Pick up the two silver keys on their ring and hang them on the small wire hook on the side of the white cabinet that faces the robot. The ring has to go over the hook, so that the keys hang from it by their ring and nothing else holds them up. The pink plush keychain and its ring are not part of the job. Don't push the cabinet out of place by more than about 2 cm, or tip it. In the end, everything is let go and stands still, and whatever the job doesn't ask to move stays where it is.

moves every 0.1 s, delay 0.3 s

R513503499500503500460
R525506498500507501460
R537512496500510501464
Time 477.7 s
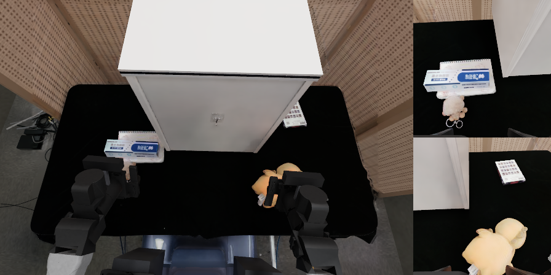C569 R560674274505567574600500494074 L438673283505568573600498495073

R542519494500510502486
R538525492499509502507
R534532491497507503500
R532533492498507503500
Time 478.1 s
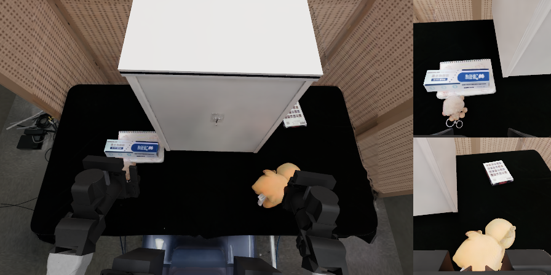C569 R572674274515565575598500480025 L438673283505568573600498495073

R531534494498506503500
R531537494498507503500
R530539495498507504500
R530542496498507504500
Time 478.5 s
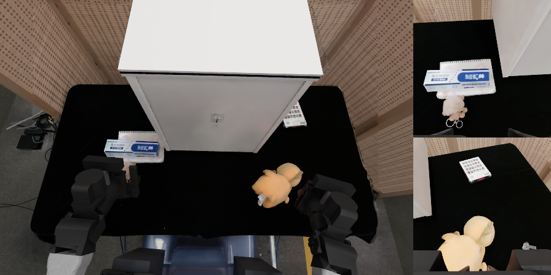C569 R585681272523565572595502468024 L438673283505568573600498495073

R529547496497507505500
R529550496497508505500
R527549497497508505500
R526550498498508505500
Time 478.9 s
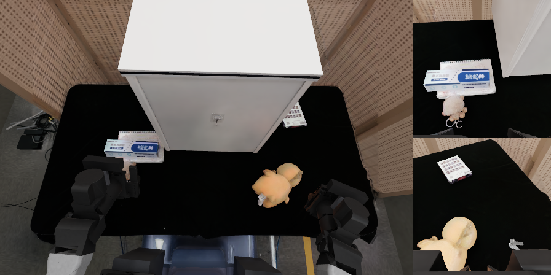C569 R594687270530565570591503459024 L438673283505568573600498495073

R525550499499509505500
R522549499499509505500
R515540499499507505500
R511536500499506504500
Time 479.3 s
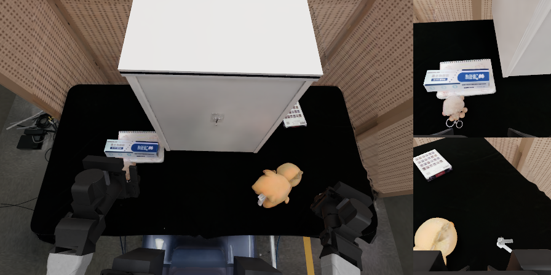C569 R605699270536566566586504449024 L438673283505568573600498495073

R509534500499506504500
R508536498498506504500
R506538495497506505500
R504535494496505505500
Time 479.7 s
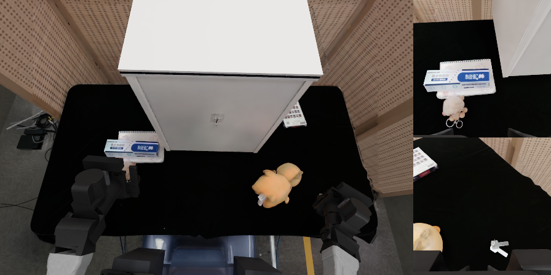C569 R609704272539565566584505446024 L438673283505568573600498495073

R504531493496505504500
R504530493496505504500
R504530491496505504500
R503532490496505504500
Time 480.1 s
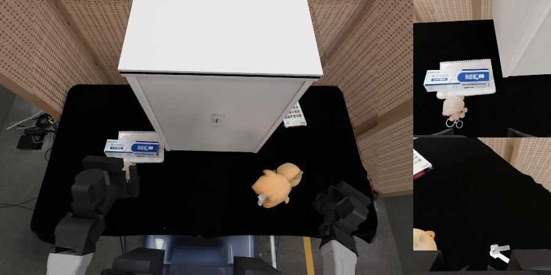C569 R611709274539565565583507444024 L438673283505568573600498495073

R502532489495505504500
R500530489495504504500
R499527489495504504500
R499525488495504504500
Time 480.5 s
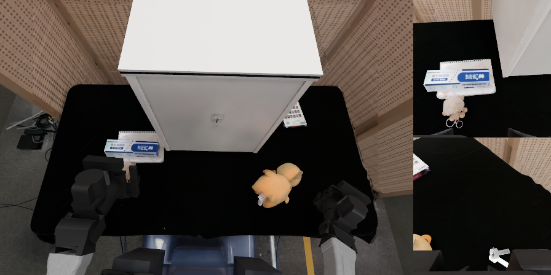C569 R612711275540564565582507443024 L438673283505568573600498495073

R498525488495504505500
R498525487494504505500
R497526487494503505500
R497523488495503504500
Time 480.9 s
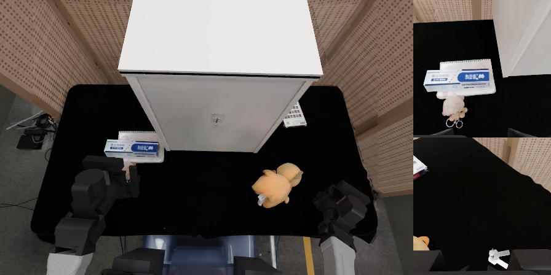C569 R613711275541564566581507442024 L438673283505568573600498495073

R497515491496502503500
R499505497
R501498500
R501498501
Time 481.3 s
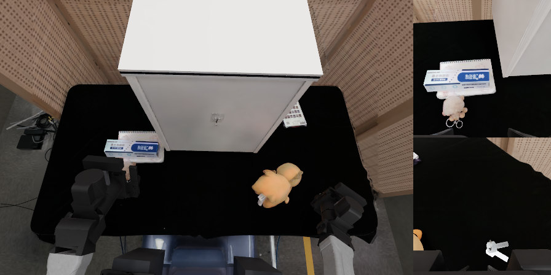C569 R612718272540569561579507440024 L438673283505568573600498495073

R501498501
R501498501
R501498501
R501498501
R500498501
R500498501
R500498501
R500498501
R510501506
R518503511
R518503511
R514507509
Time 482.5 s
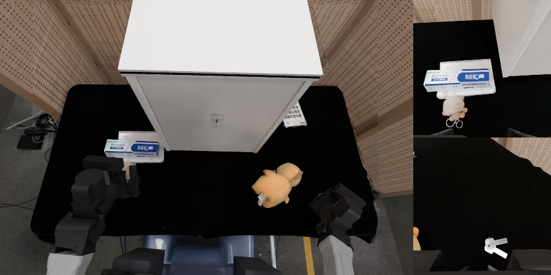C569 R613718272540569561579507439024 L438673283505568573600498495073

R510508508
R510508509501497499500
R511506510502497498500
R509500511504496497500
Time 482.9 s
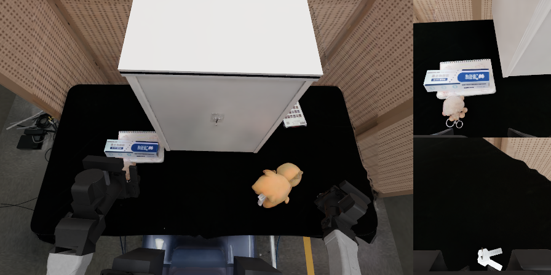C569 R618721274541570558577507437024 L438673283505568573600498495073

R508498513504496496500
R506499512505496496500
R505501512504496497500
R504503511504496497500
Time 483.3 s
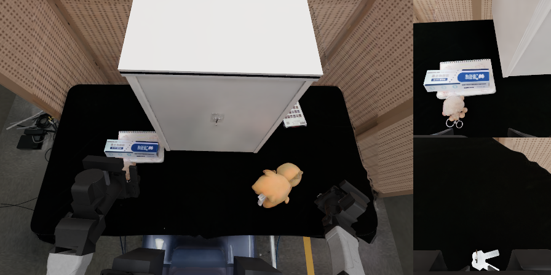C569 R620724274541572556576507436024 L438673283505568573600498495073

R503504509503496498500
R503501509503496498500
R502499508503496498500
R502497508504496497500
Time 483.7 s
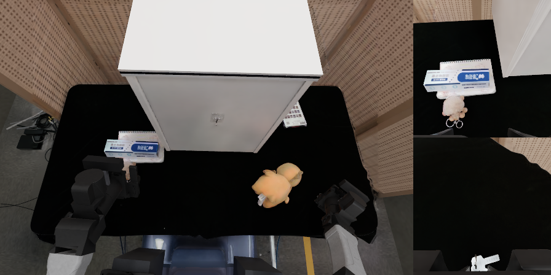C569 R621726275541571557576507436024 L438673283505568573600498495073

R502496508504496497500
R502496507504496497500
R501497506503496498500
R500499505502496499500
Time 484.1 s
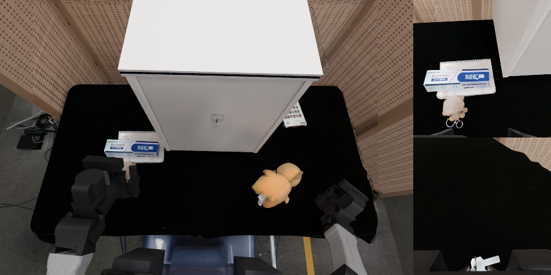C569 R622726276542570557576507436024 L438673283505568573600498495073

R498500503501497500500
R498502501
R498502500
R498502499
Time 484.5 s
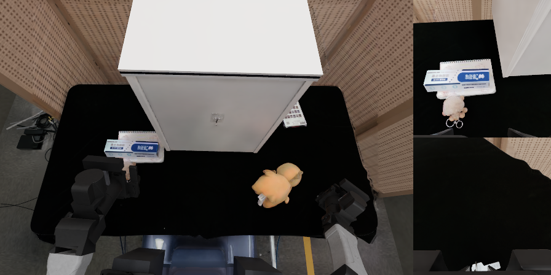C569 R622725277541568560578507438024 L438673283505568573600498495073

R498502499
R499502498
R499502498
R499502498
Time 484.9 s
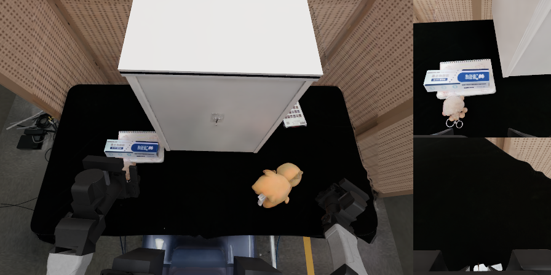C569 R622725277541568561579507439024 L438673283505568573600498495073

R499502499
R499502499
R499502499
R499501499
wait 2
R499501499500500500476
R499501499500500500476
R499501499500500500489
hold
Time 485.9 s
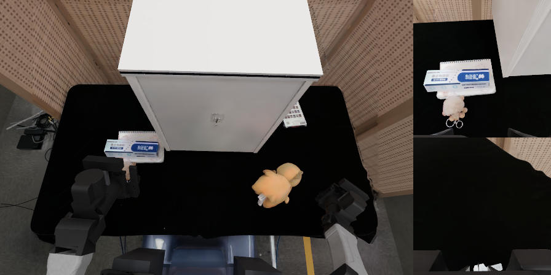C569 R622725277541568561579507439011 L438673283505568573600498495073

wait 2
R499497499
R499492499
R498479499501500502500
R496466499502499504500
R489445501505498510500
R484425506509497513500
R476413511513497516500
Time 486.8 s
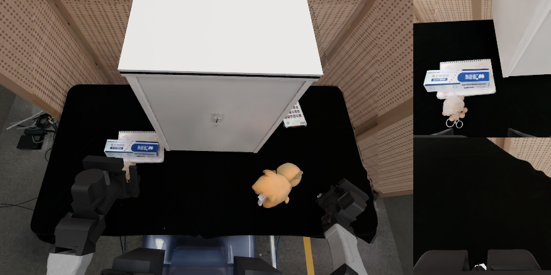C569 R621725276539570560579508439000 L438673283505568573600498495073

R478433509511498512500
R468442505510497516500
R473466500505498514500
R479475499503499511500
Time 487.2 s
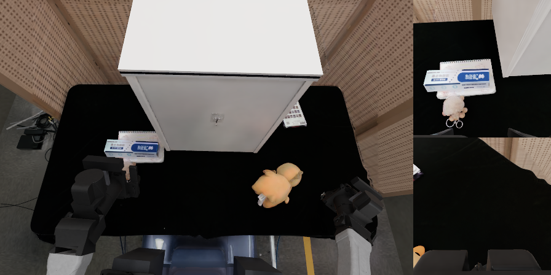C569 R617704279530567568579523443000 L438673283505568573600498495073

R488477501503500505500
R494476502504500502500
R497474504505500500500
R498473505505500499500
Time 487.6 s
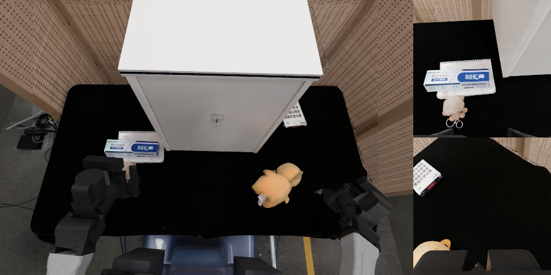C569 R612703278522571567577530444000 L438673283505568573600498495073

R500475505505500499500
R500483504504500499500
R499495502
R498504499
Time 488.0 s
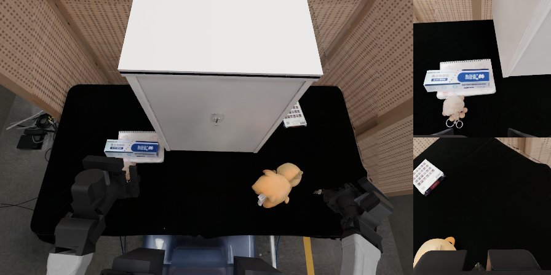C569 R611698278522568570577532444000 L438673283505568573600498495073

R499506499
R500506499
R499505499
R500505499
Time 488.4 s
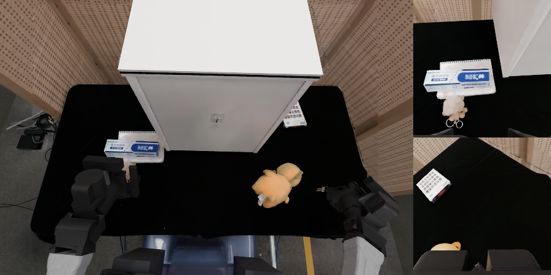C569 R611695279522567571577533445000 L438673283505568573600498495073

R500505499
R500505499
R499505499
R499505499
R495491500501499504500
R491478501503499507500
R475460504506498513500
R464443508510497515500
R450438510512497518500
R438437510513496519500
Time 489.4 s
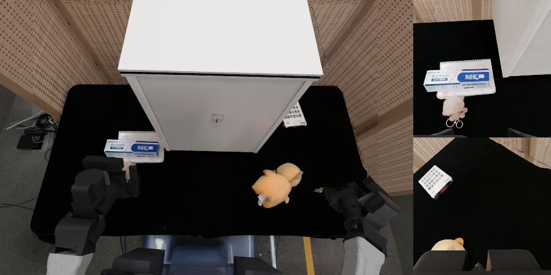C569 R609693279517568571575538446000 L438673283505568573600498495073

R437446510512496518500
R443455509511496517500
R451462508509498515500
R466471506507499511500
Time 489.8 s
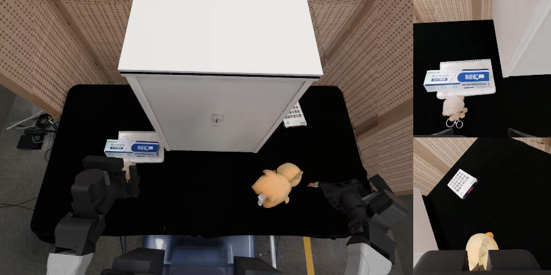C569 R594678282503562578568556453000 L438673283505568573600498495073

R465472506507499511500
R463471506508499511500
R457468507509499512500
R465472506508499509500
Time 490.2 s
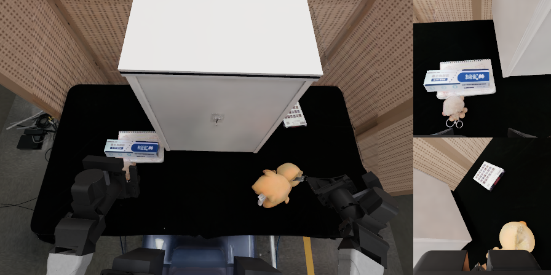C569 R582671284494557582561567458000 L438673283505568573600498495073

R466475507509499509500
R466476509509499510500
R459475511510499511500
R467476509510499509500
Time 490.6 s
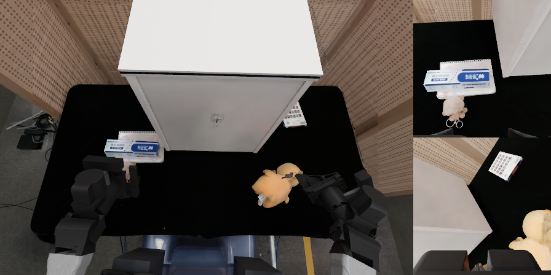C569 R570664285485552584553576462000 L438673283505568573600498495073

R469473510511500509500
R469472511512501509500
R461471512512500510500
R470474510511501508500
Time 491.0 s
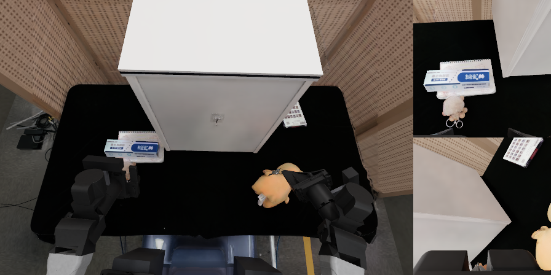C569 R560661287479547585546582466000 L438673283505568573600498495073

R473473512511503508500
R474473514511504509500
R467472515512503510500
R474475512511503508500
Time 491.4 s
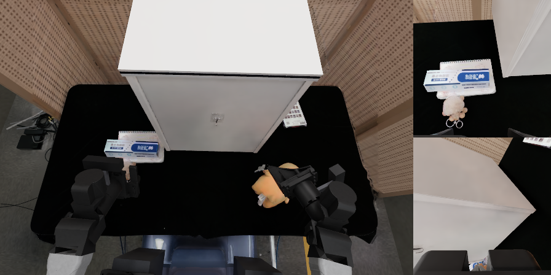C569 R547656290470539587537589473000 L438673283505568573600498495073

R476473514511504508500
R475472516512505509500
R468471517512504511500
R476477515510504509500
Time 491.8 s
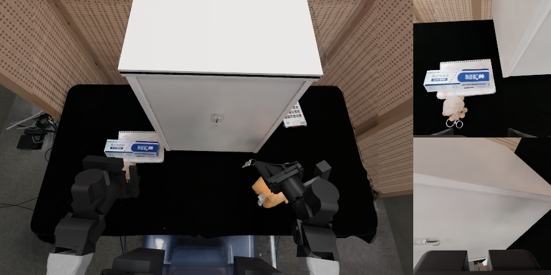C569 R537652292464533588529593477000 L438673283505568573600498495073

R477479519509505510500
R477482524509505511500
R471483525509504512500
R476483521508504510500
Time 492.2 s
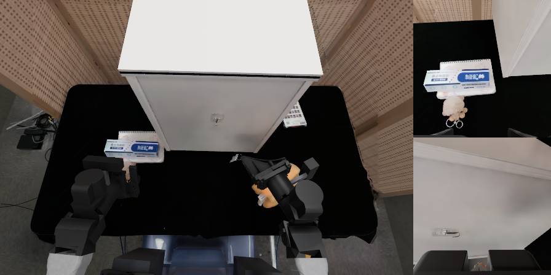C569 R526645294460522589521597485000 L438673283505568573600498495073

R484480522509505509500
R490477523509506508500
R491476523509505508500
R492474521509505507500
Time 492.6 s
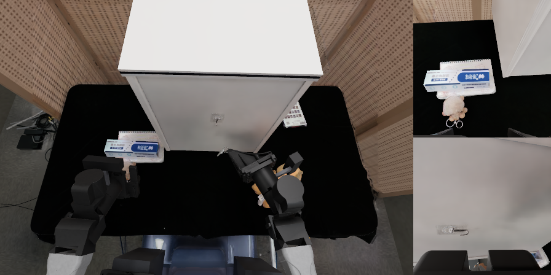C569 R516644298457516589512598488000 L438673283505568573600498495073

R493470517510504506500
R495469515510504506500
R495471514510504505500
R496474513509504505500
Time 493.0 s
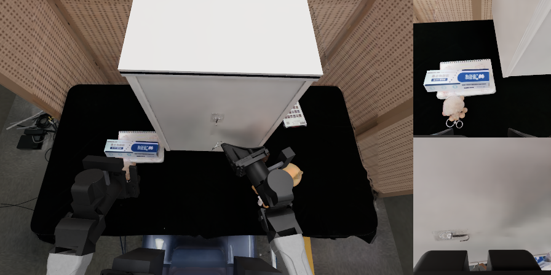C569 R513644303458514589507599488000 L438673283505568573600498495073

R495477513508504504500
R495477513508503504500
R497477511508503504500
R499478509508504503500
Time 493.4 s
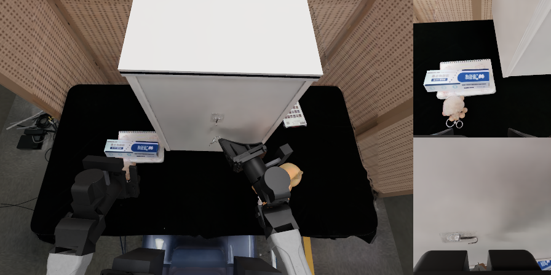C569 R511642305457510590504599491000 L438673283505568573600498495073

R500479507507504502500
R501480506507504502500
R501481506507503502500
R501481506507503502500
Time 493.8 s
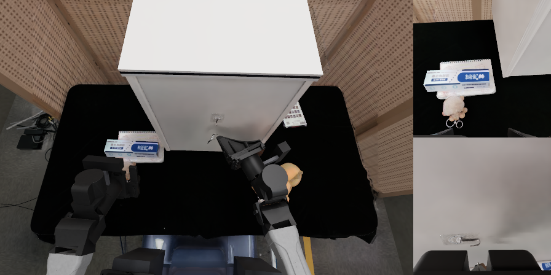C569 R510641306457509590502600492000 L438673283505568573600498495073

R500483505506503502500
R500488504504502501500
R500495502
hold
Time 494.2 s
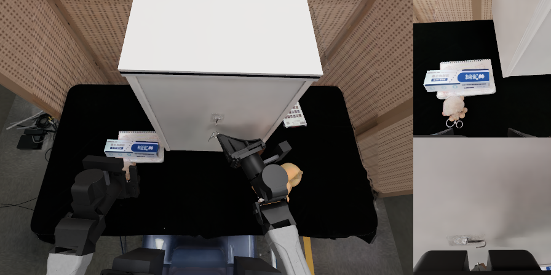C569 R510637307459503591501600497000 L438673283505568573600498495073

R501504501
R500504500
R500503500
R500503500
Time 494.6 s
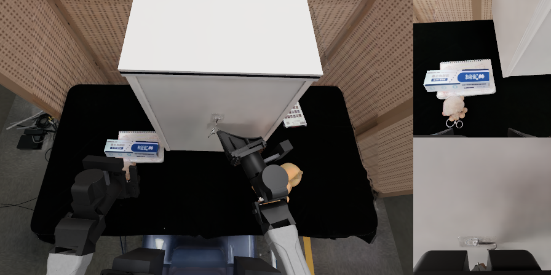C569 R510636308460502592500600498000 L438673283505568573600498495073

R500503500
R500503500
R500503499
R500502499
R500502500
R501503503
R502503507
R502502510
R502500511
R502497508
R503496508
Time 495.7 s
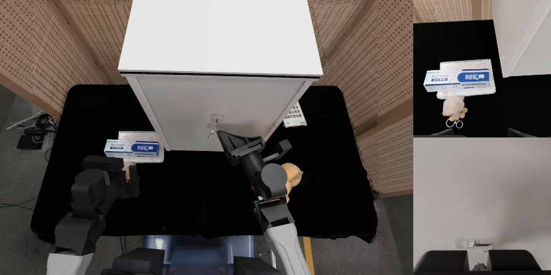C569 R510638309460503592501600497000 L438673283505568573600498495073

R503496508
R504496508
R504496506
R505495503
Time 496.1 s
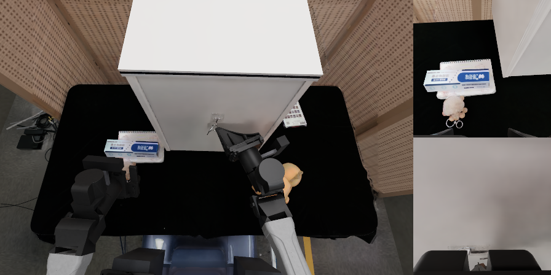C569 R509638312460504592501600496000 L438673283505568573600498495073

R504495501
R504495501
R504495501
R504495501
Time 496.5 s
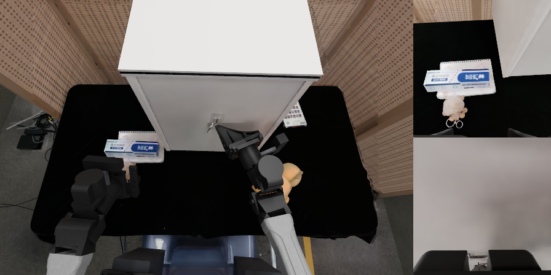C569 R510638314460504592501600496000 L438673283505568573600498495073

R503495500
R501496499
R499498499
R498499499
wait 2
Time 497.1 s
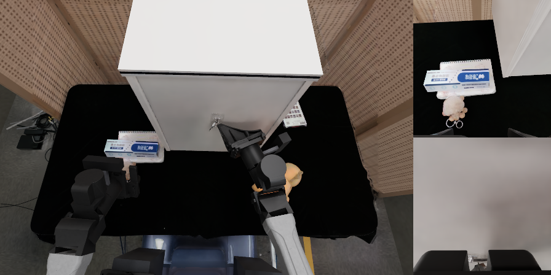C569 R510637314460503592500600497000 L438673283505568573600498495073

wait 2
R500504500
R500506500
R500506500
R500510500
R500514500
R500518500
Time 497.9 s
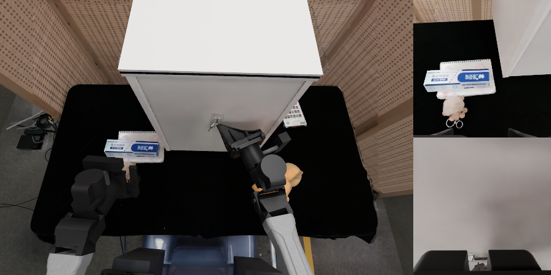C569 R510637314460502591500600498000 L438673283505568573600498495073

R500522499
R500522499497500499500
R500520499497500499500
R500517500
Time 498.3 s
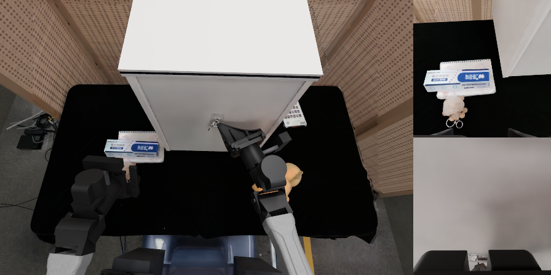C569 R510636314460500591500600500000 L438673283505568573600498495073

R500516499
R500517499497500500500
R500517499497500499500
R500515499497500499500
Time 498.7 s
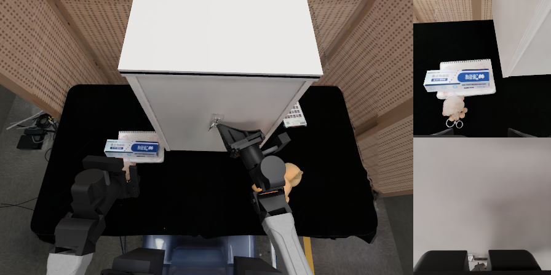C569 R510637314460500591500600500000 L438673283505568573600498495073

R500508500
R500503500
hold
hold
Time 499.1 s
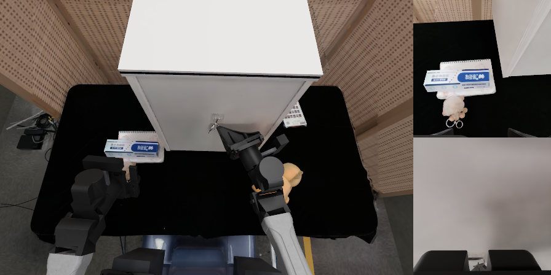C569 R510641314460502591500600498000 L438673283505568573600498495073

R500501500500500500520
R500501499500500500520
R501500498500500500517
R502500496
